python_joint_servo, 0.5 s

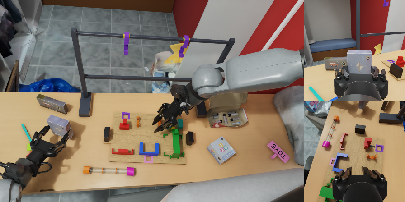R joints 51 66 -106 103 81 -22 -24, 396 43 76, -6 42 -90, 100 6 -4, 34. L joints 105 -37 -53 -98 -47 -9 30, 424 399 85, 86 -44 -25, -46 -89 0, 70. Camera 15 232 873, 53 -20 -83, -16 -98 14
right.servo_j([0.887, 1.149, -1.856, 1.805, 1.419, -0.389, -0.412])
right.gripper.move(0.034)
left.servo_j([1.835, -0.640, -0.923, -1.712, -0.823, -0.160, 0.528])
left.gripper.move(0.070)

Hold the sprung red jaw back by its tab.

right.servo_j([0.810, 1.211, -1.767, 1.701, 1.513, -0.434, -0.357])
left.gripper.move(0.064)
